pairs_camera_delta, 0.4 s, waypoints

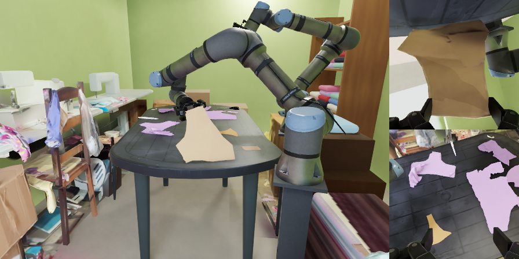R 235 -432 1463, -46 81 36, 32 -23 92, 88. L 2 -78 1084, 35 37 -86, 92 -30 25, 83. Camera 387, 0 -97 -26

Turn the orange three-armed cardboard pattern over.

R: grip=+1 | L: position x=+0 y=+3 z=+2 rotation rx=-0.5 ry=+0.4 rz=+0.3 grip=-12
